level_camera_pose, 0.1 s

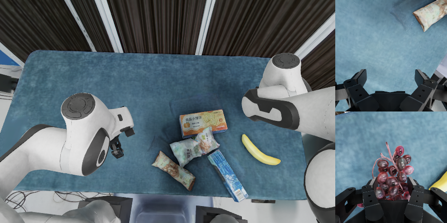R 404 772 316, 22 97 -6, -28 0 -96, 52. L -194 696 163, -1 100 0, 40 1 -91, 85. Camera 868, -1 93 37, 100 1 0
R601693329522597494472500404052 L452674291499600500540501409085

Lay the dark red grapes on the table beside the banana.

R600705328522597494472500404037 L467676290500600500540500409085
